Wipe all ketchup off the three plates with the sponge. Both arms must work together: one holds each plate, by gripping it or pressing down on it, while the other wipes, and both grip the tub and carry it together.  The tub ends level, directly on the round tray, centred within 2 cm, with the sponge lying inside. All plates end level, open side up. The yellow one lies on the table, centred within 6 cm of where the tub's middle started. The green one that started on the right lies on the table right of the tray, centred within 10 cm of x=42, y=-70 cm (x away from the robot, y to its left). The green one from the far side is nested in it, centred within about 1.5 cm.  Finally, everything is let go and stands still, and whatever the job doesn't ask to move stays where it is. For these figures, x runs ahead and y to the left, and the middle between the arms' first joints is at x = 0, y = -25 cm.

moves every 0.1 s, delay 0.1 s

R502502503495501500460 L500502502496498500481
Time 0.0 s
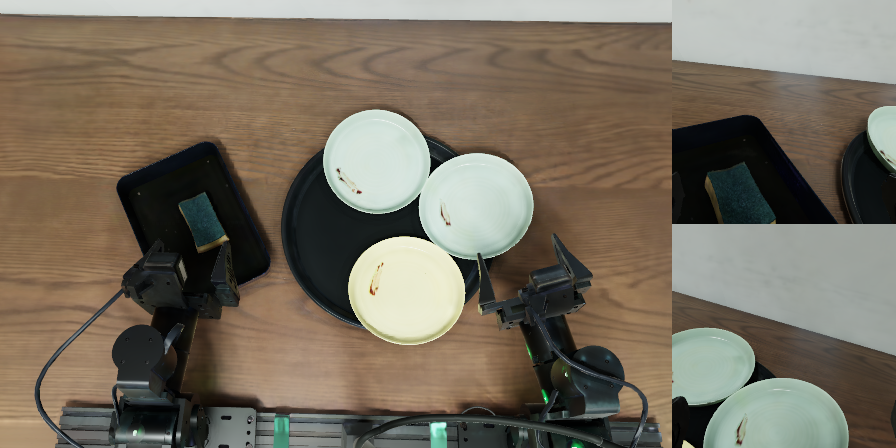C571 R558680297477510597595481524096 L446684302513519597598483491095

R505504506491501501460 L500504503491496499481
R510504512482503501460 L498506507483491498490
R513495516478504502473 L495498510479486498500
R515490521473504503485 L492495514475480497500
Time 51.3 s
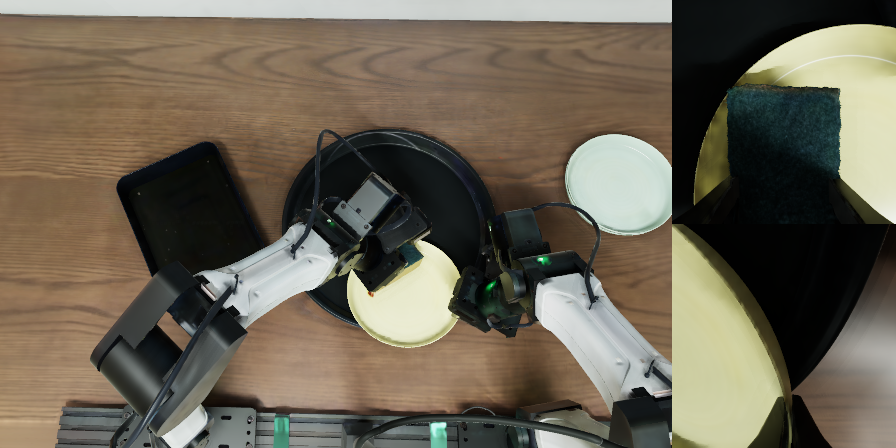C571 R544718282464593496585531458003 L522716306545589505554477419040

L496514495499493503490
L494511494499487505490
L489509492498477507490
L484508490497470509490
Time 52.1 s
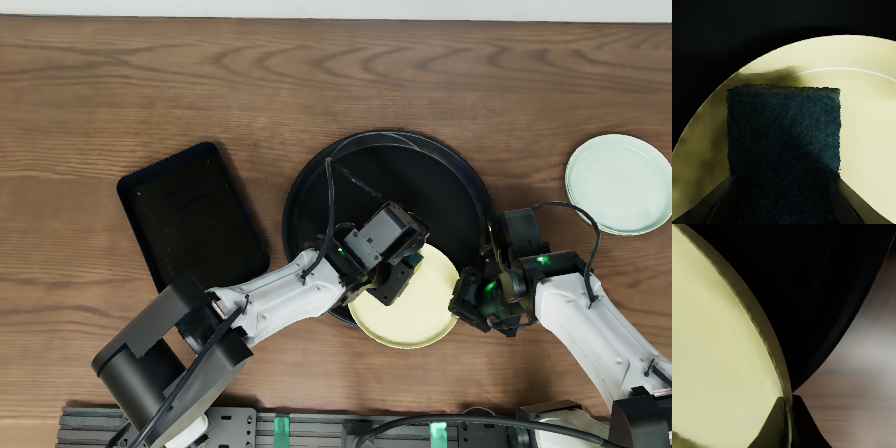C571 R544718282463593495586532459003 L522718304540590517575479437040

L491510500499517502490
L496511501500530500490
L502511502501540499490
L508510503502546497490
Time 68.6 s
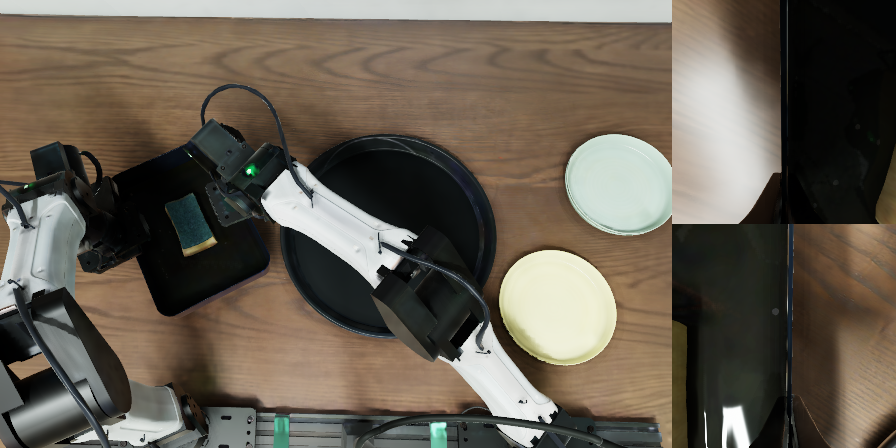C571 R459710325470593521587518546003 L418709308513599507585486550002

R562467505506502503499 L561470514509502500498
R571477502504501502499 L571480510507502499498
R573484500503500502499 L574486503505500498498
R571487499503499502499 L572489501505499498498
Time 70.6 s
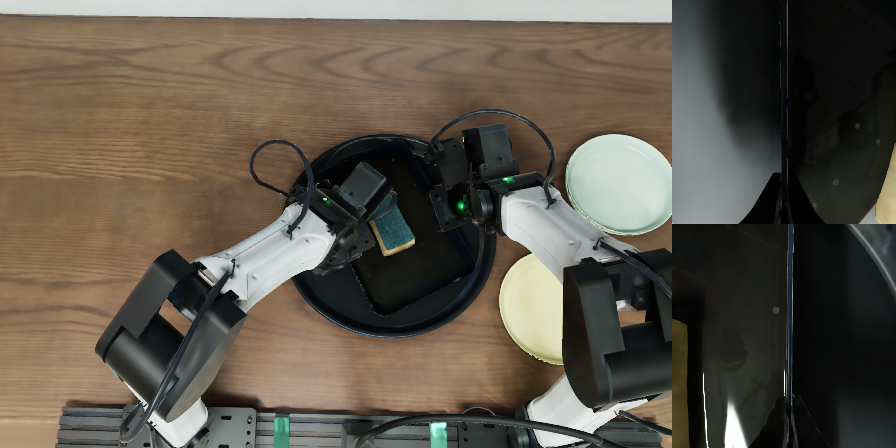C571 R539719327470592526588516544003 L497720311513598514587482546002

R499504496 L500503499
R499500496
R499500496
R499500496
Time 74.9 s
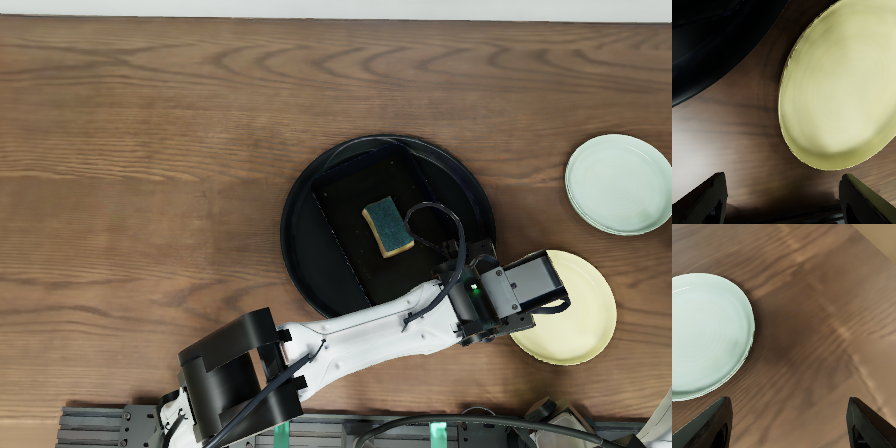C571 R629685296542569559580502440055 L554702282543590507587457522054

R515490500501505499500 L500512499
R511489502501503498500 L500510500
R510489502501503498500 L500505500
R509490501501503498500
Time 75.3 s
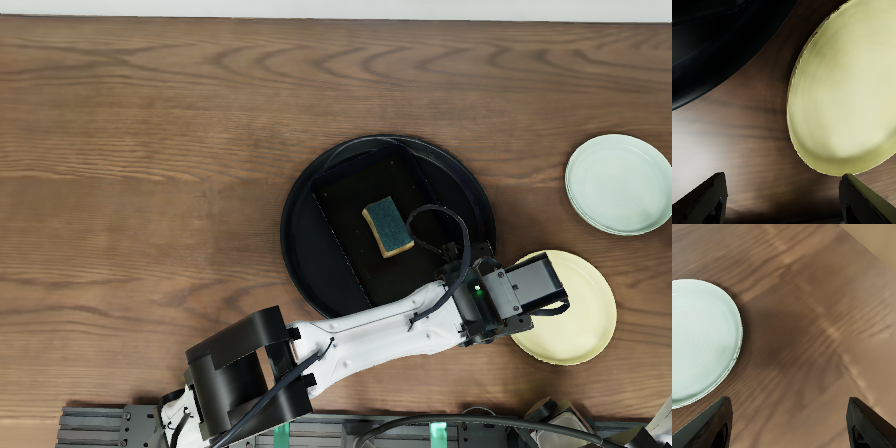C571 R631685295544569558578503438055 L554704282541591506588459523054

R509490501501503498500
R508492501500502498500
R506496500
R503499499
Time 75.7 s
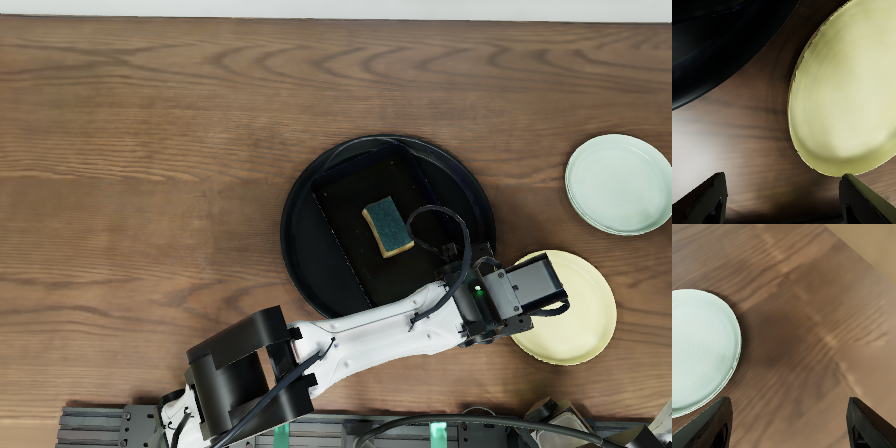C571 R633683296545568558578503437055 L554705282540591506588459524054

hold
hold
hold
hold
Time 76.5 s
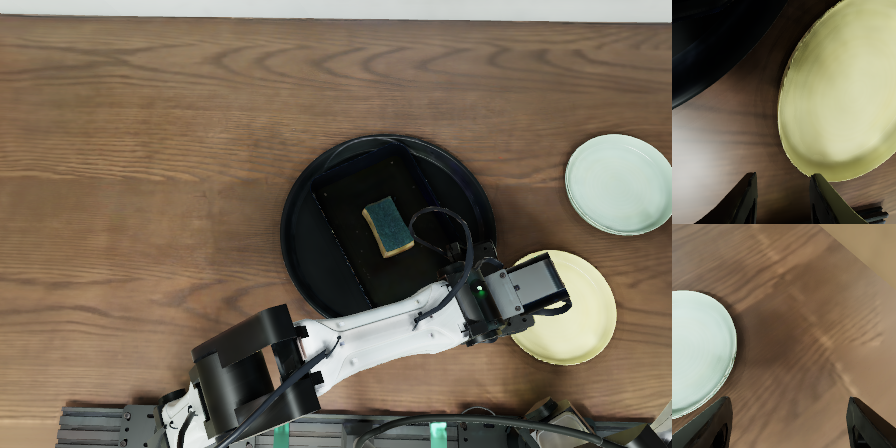C571 R634683295546568558577502436055 L557707283543590507587457523026

L508543504499500503500
L506540503499500503500
L506529503
L507521503
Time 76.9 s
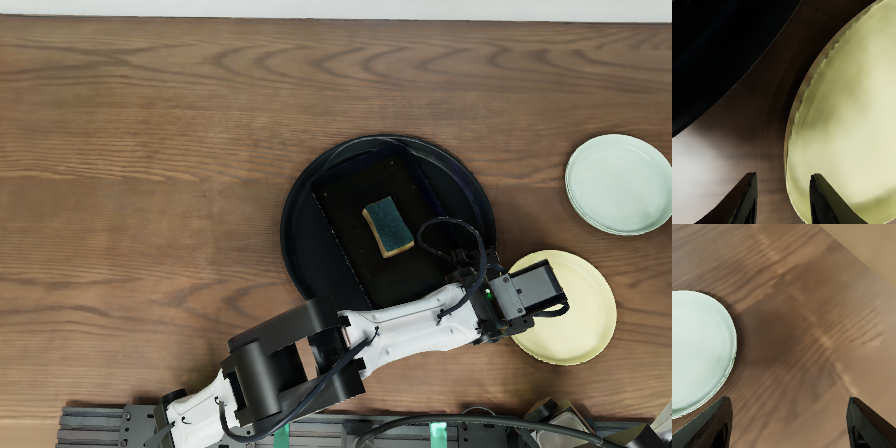C571 R634683295546568558577502436055 L560720284541591506588458523026

L507511503
L509504503
L510496503
L509495503
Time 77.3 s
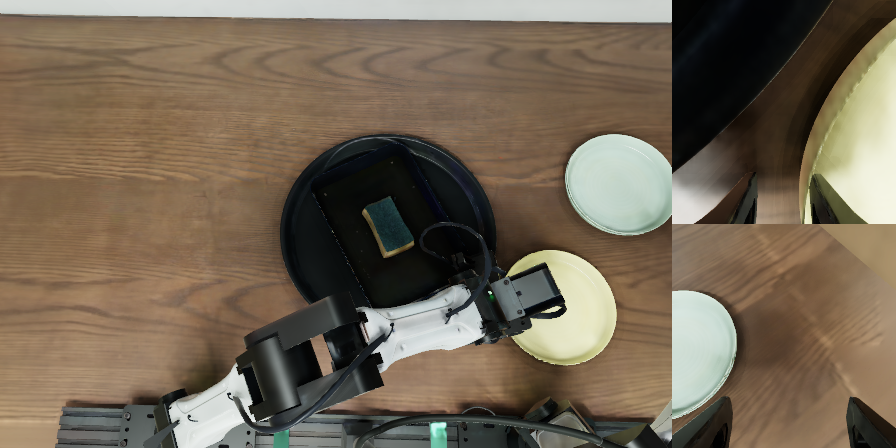C571 R634683295546568558577502436055 L561726284540592506589460524026

L506495502
L506495502
L506495503
L506495503
L504495502
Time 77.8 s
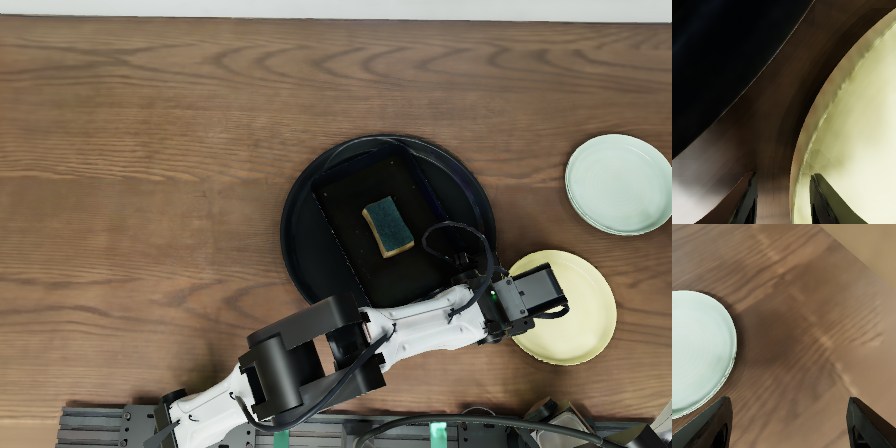C571 R634683295546568558577502436055 L563726285540591506588459523026

L502496501
L501498501
hold
hold
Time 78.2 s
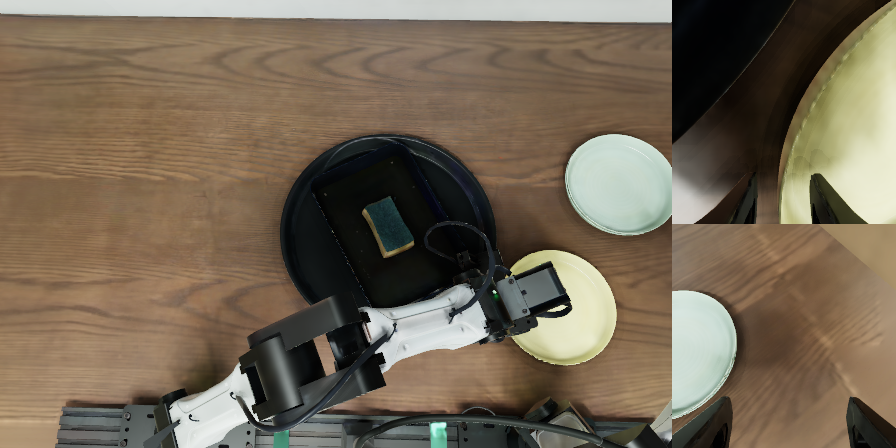C571 R634683295546568558577502436055 L563725285541591506588458523026

hold
hold
L499500500500500500474
L499500500500500500474
L499499500500500500493
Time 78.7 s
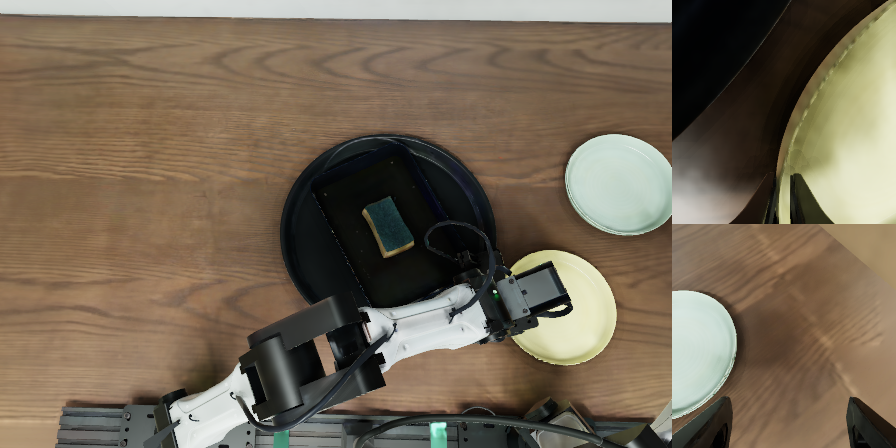C571 R634683295546568558577502436055 L564725285541591506588458523005

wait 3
L499490500501500498498
L498481500502500496498
L496467500503500493498
L495452500504500490498
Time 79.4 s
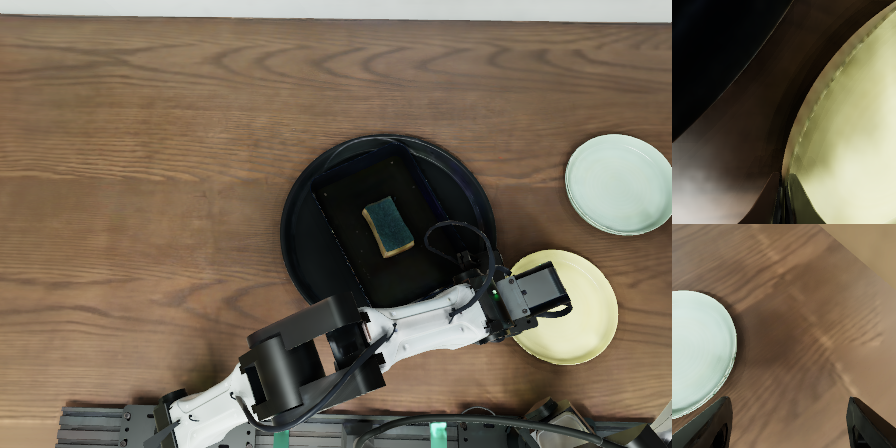C571 R634683295546568558577502436055 L563725285541591506588459523003

L493441502505499488498
L489439503505499487498
L470455505504496491498
L453472507502494494498
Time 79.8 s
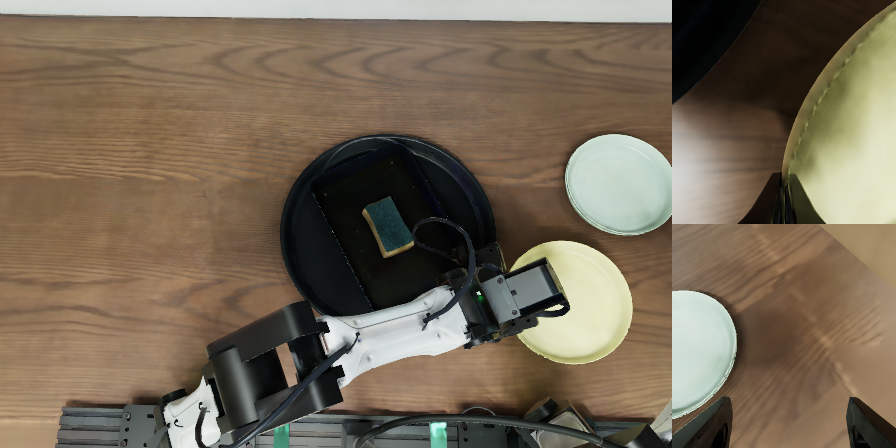C571 R634683295546568558577502436055 L560710284550586509584450522003

L434486513500491498498
L424492517500489499498
L421492516500489499498
L422492514500490499498
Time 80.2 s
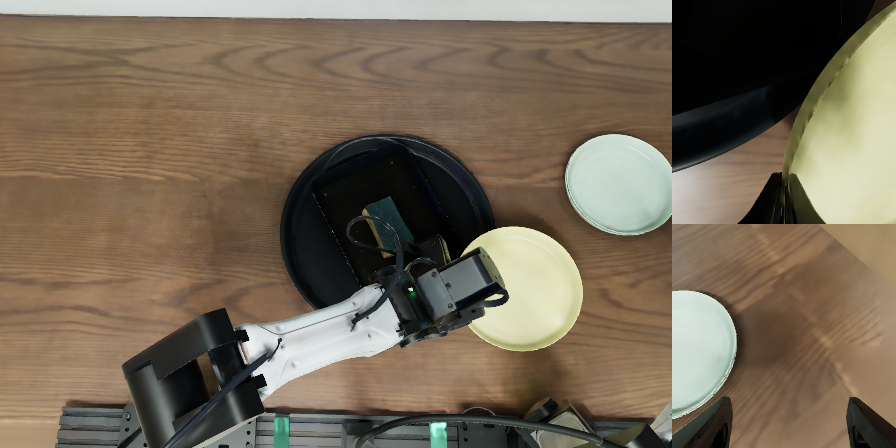C571 R634683295546568558577502436055 L538708287548587514581450530003

L423492513500491499498
L422495511500493499498
L420498508499494500498
L421500506499495500498
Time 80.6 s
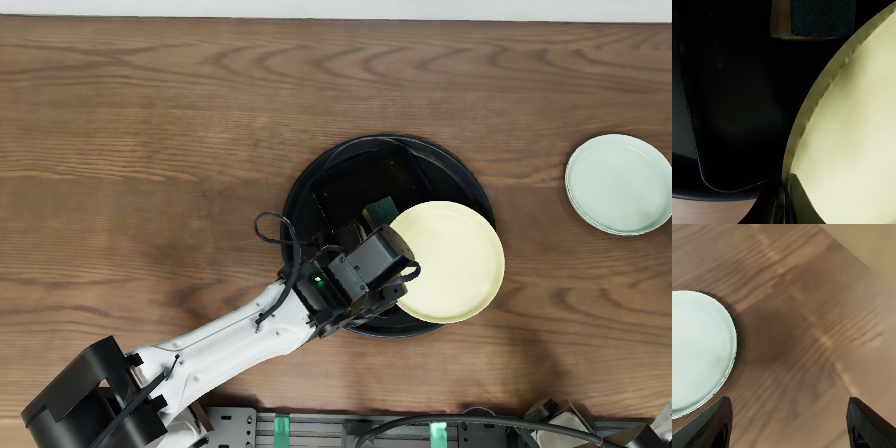C571 R634683295546568558577502436055 L511706293544587521576451543003

L423500506499495500498
L424501505499496500498
L425501505499497501498
L427501504500499501498
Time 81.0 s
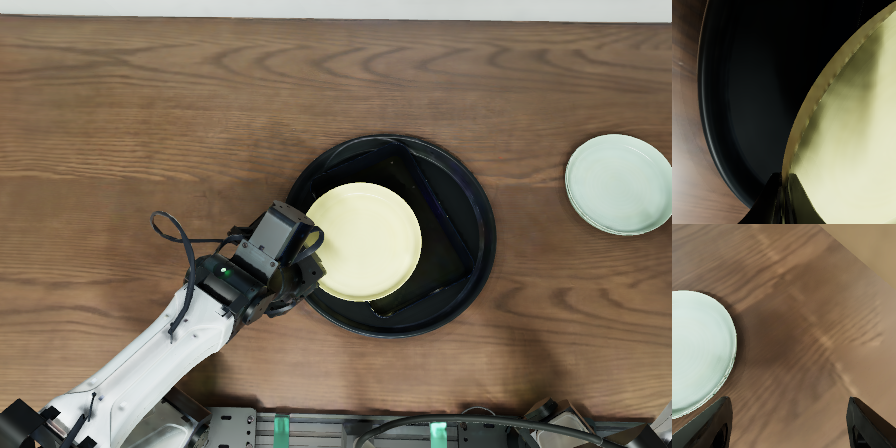C571 R634683295546568558577502436055 L482705297538589525570454555003

L428501504501500500498
L429502503501501500498
L430502503501501500498
L432500506502502500498
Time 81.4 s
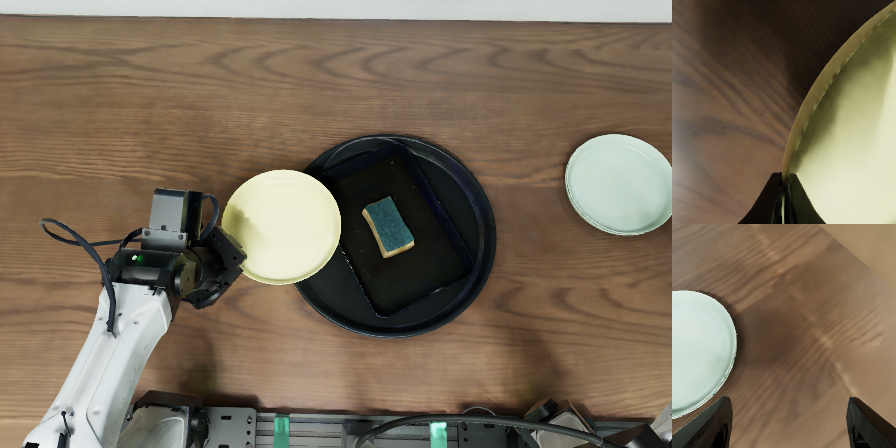C571 R634683295546568558577502436055 L454706299532591527562459567003

L434497511503502500498
L434493515505502501498
L447500514505504501498
L459507511505504501498
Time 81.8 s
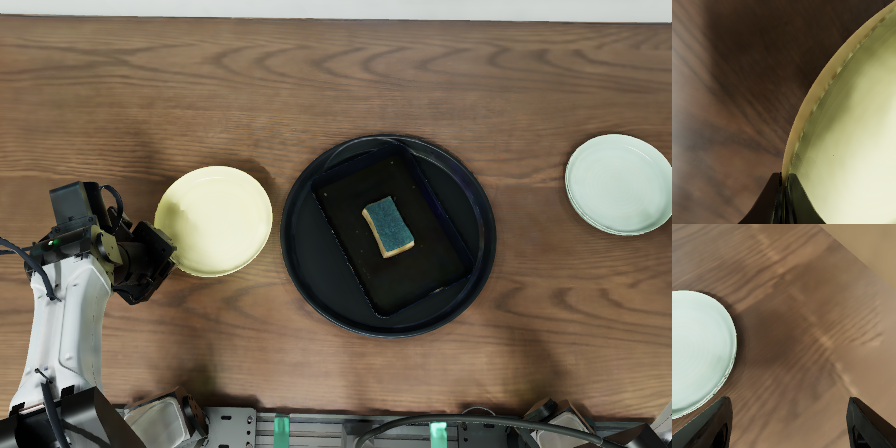C571 R634683295546568558577502436055 L430707301528592526556462573003

L478521508505505499498
L489531508505505499498
L499534504504504498498
L507536494500503496498
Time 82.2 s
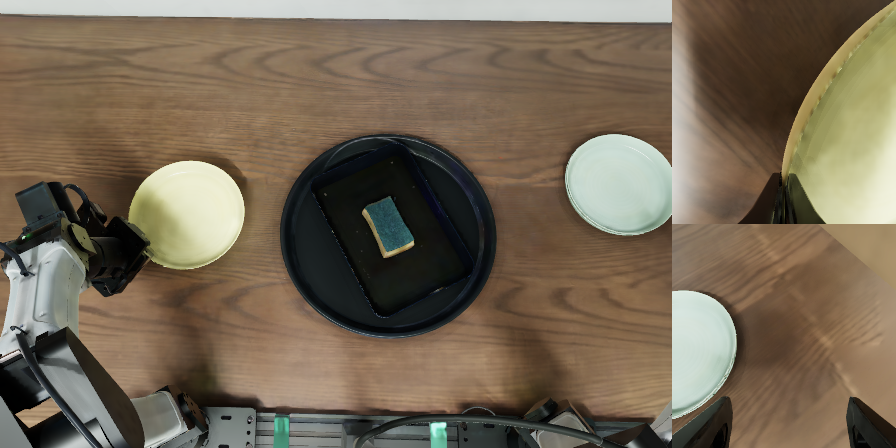C571 R634683295546568558577502436055 L420714306525592529559461571003

L507528493500502496498
L506521495501502496498
L506513495501502496498
L506507495501502496498
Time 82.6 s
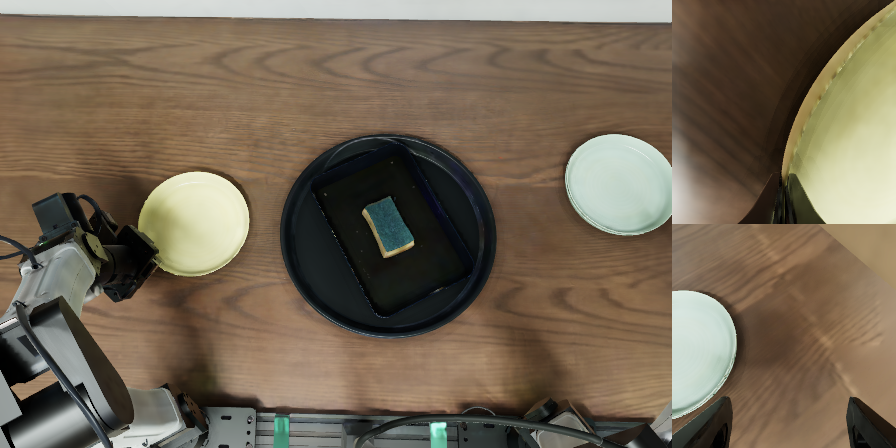C571 R634683295546568558577502436055 L420723305526592528560462571003

L506504496501501497498
L506503496501501497498
L506503496501501497498
L505503496501501497498
L504502497502501497498
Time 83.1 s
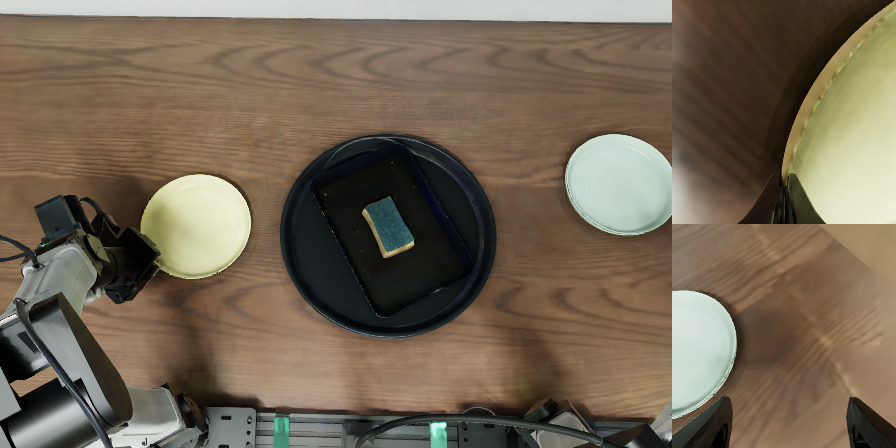C571 R634683295546568558577502436055 L421724305527592528559461571003

L502501499
hold
hold
hold
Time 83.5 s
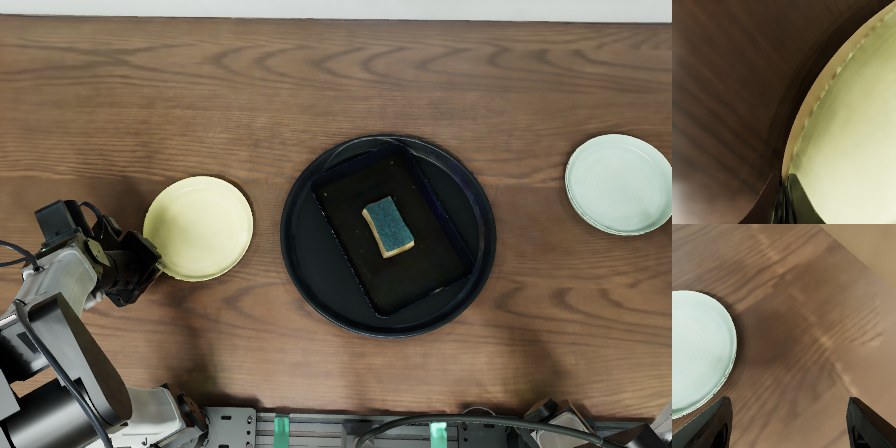C571 R634683295546568558577502436055 L422725304529591529559459570003

hold
hold
L500499500500500500524
L500498500500500500524
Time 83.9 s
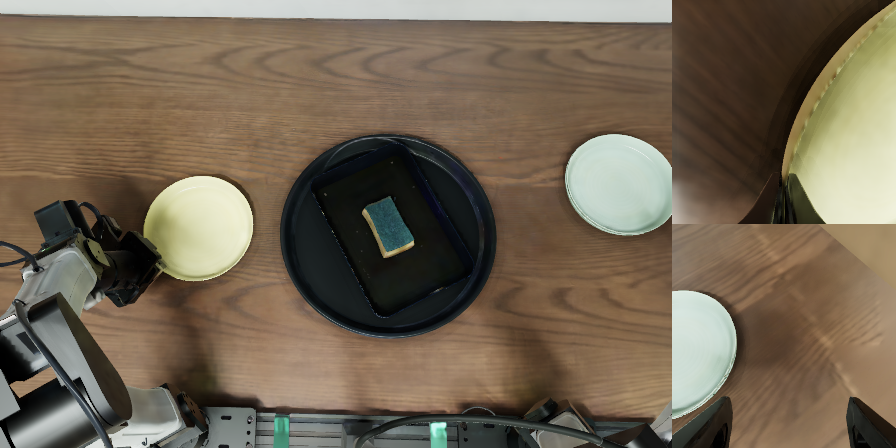C571 R634683295546568558577502436055 L422725304530591529559459569007

L500489500500500500515
L499481500
L498467502
L494455508503500503500
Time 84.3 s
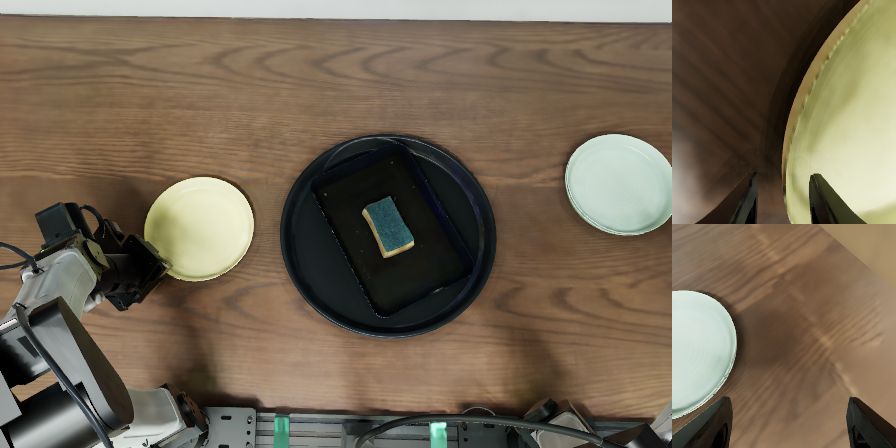C571 R634683295546568558577502436055 L424723301532591526558460571026

L491448512505500505500
L492447511505500505500
L491452506506504510500
L490455503508507515500
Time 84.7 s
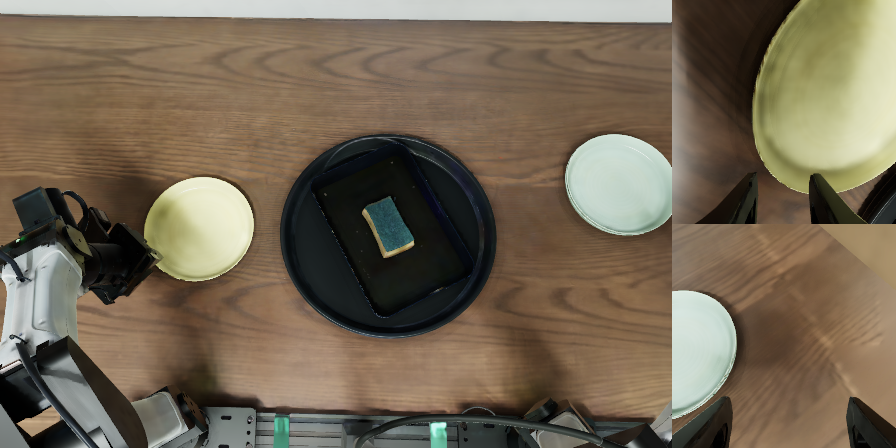C571 R634683295546568558577502436055 L423709302532591527558459570026

L488463497511512523500
L485468493512515529500
L485473487513518535500
L486480482511520537500
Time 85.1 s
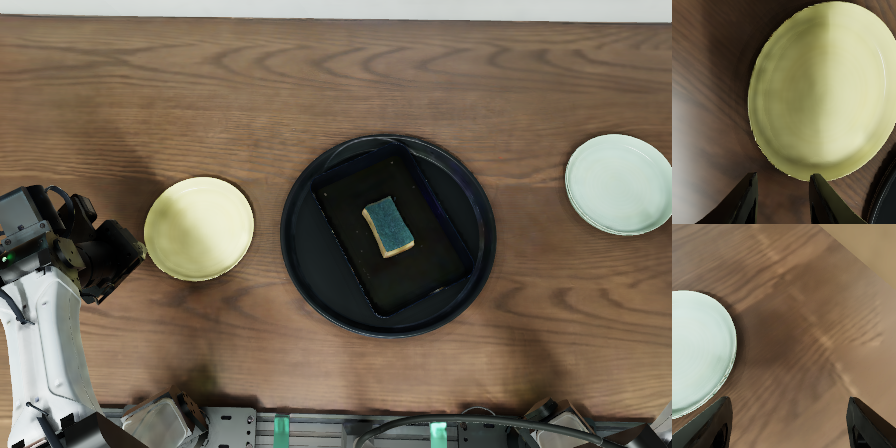C571 R634683295546568558577502436055 L421696302516591538573463557026

L486484481509519536500
L486484483508518534500
L489489487505514528500
L490493490502511522500
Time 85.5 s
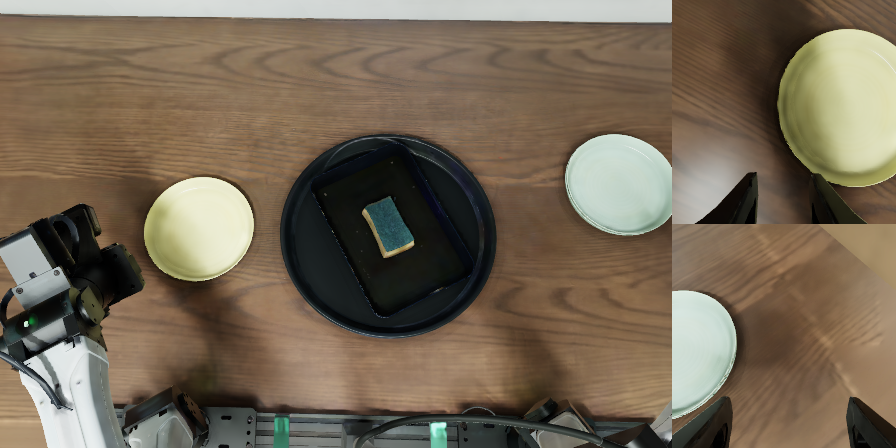C571 R634683295546568558577502436055 L419689297495585552591483537026

L492497493499506514500
L494500496498503508500
L496501497498501505500
L496501497498500504500
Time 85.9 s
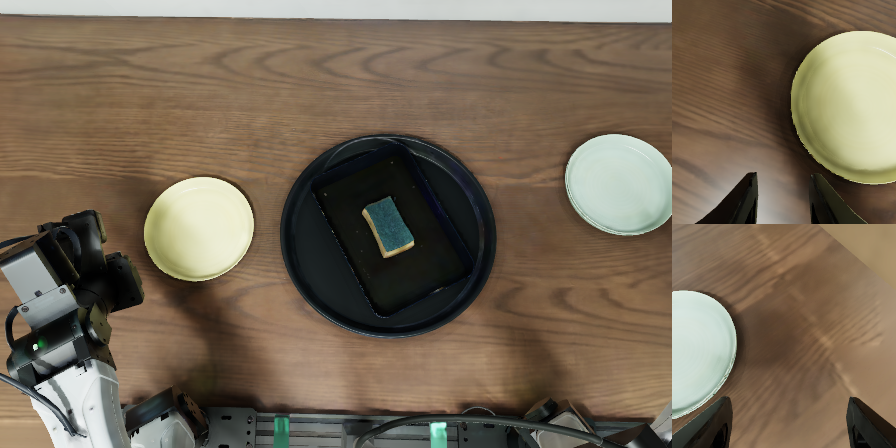C571 R634683295546568558577502436055 L418687296489583555595493529026

L496500497499499504500
L496500498499499503500
L497500498
L498500499
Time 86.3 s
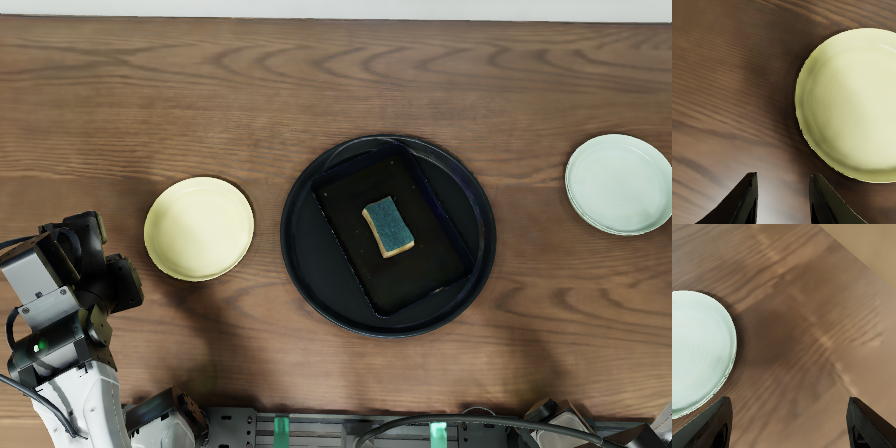C571 R634683295546568558577502436055 L418687296488583554596495529026

hold
hold
hold
hold
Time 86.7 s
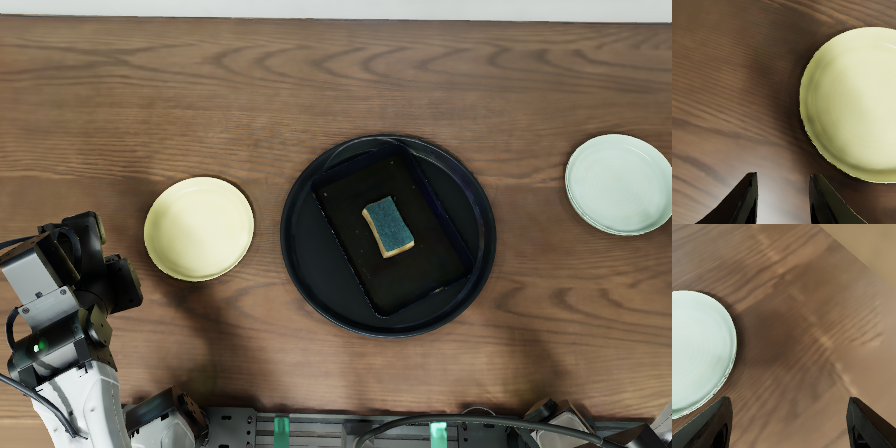C571 R634683295546568558577502436055 L417687295487583554596497529026

hold
hold
hold
hold
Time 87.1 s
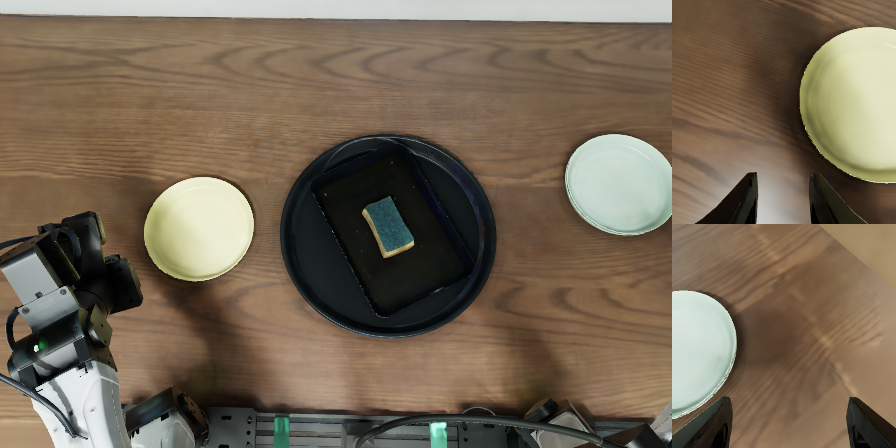C571 R634683295546568558577502436055 L417687295487583554596497529026

hold
hold
hold
hold
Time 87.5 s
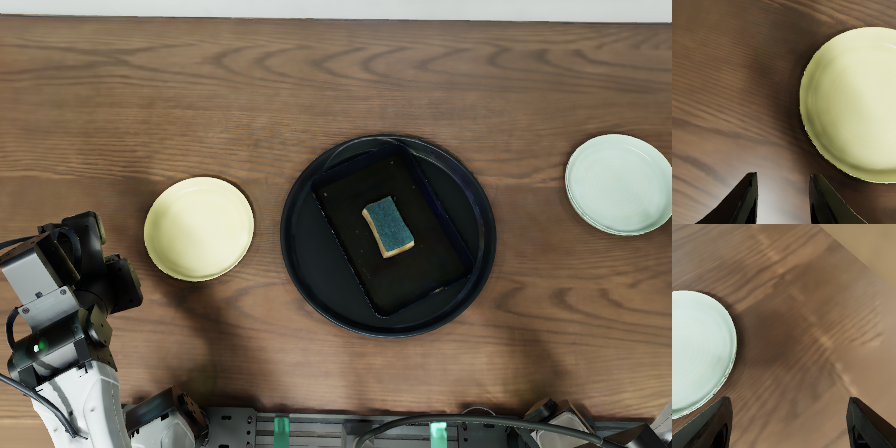C571 R634683295546568558577502436055 L417687295487583554596497529026

hold
hold
hold
hold
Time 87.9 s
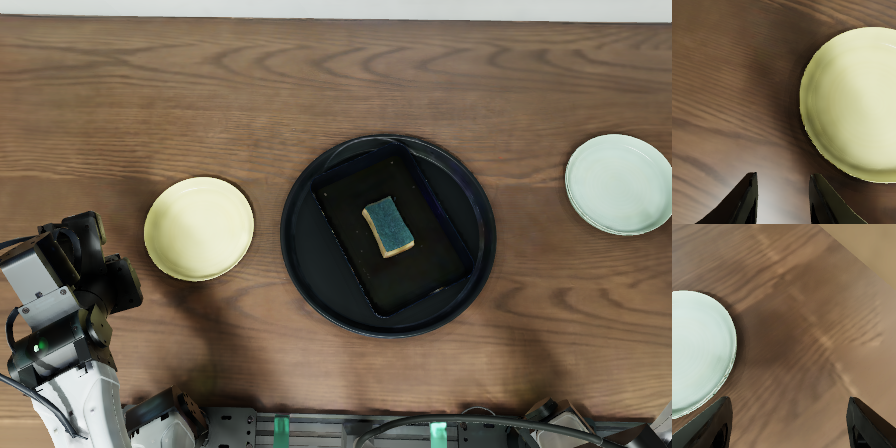C571 R634683295546568558577502436055 L417687295487583554596497529026

done
